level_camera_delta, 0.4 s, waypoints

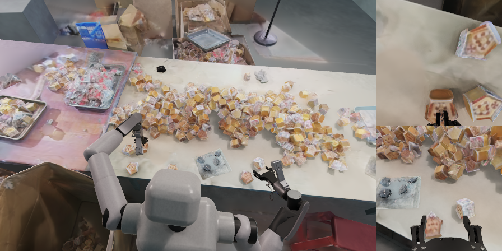R 439 1098 438, -25 58 77, 95 1 30, 70. L -279 1217 657, -1 100 -1, -98 -1 -18, 7. Camera 1276, 2 83 56, 100 -2 0

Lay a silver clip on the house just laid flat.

L500499501500501500510
